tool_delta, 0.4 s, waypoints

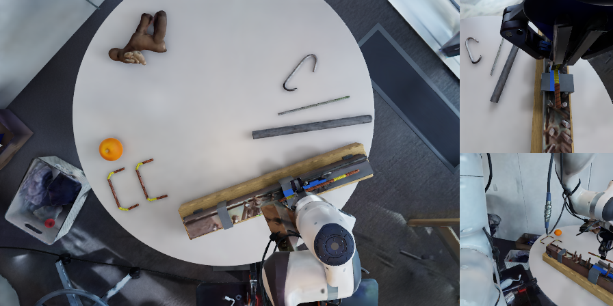R 177 888 -231, 2 100 0, 38 -1 -92, 8. Camera 1100, -1 99 -13, 100 1 0

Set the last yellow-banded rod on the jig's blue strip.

R498500506502498504492
